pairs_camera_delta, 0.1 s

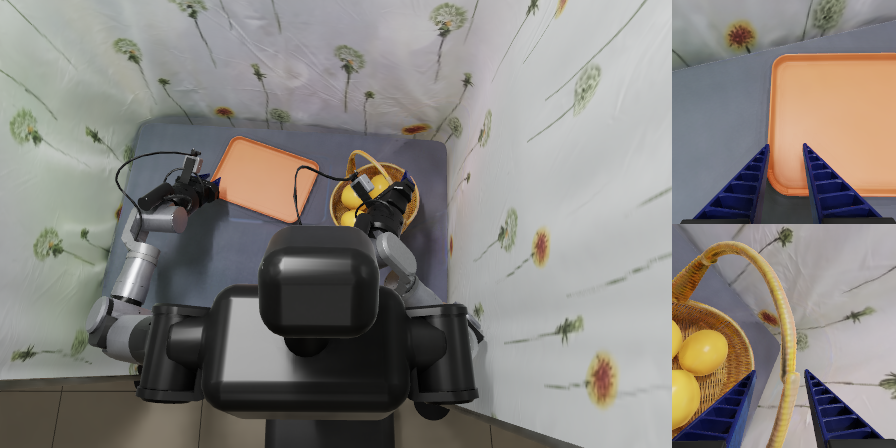R 158 -114 1141, 23 -67 71, 59 -49 -64, 50. L -361 -138 1330, 26 -48 83, 94 31 -11, 34. Camera 1289, 0 -30 -95

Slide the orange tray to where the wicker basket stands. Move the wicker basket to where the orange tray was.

R: position x=+0 y=+0 z=+0 rotation rx=+0.0 ry=+0.1 rz=-0.1 grip=-1 | L: position x=-5 y=-1 z=+0 rotation rx=-0.1 ry=-0.7 rz=-0.3 grip=-1
